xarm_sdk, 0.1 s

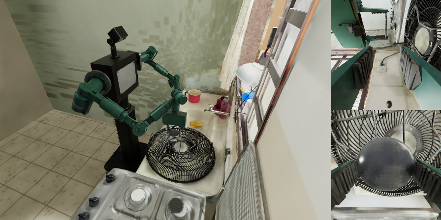R 465 -188 199, 0 0 -100, 100 4 0, 73. L 444 -30 191, 38 -92 0, 1 0 -100, 36. Camera 702 -1007 962, -28 78 -56, 94 34 0
right.set_servo_cartesian([465.0, -187.6, 199.1, -179.9, -0.3, 92.5])
right.set_gripper_position(780)
left.set_servo_cartesian([443.7, -29.6, 191.0, -89.9, 0.8, -157.5])
left.set_gripper_position(378)

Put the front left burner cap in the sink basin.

right.set_servo_cartesian([468.3, -142.6, 198.7, -179.9, -0.3, 101.7])
right.set_gripper_position(715)
left.set_servo_cartesian([439.1, -48.1, 191.7, -89.4, 0.5, -157.5])
left.set_gripper_position(381)
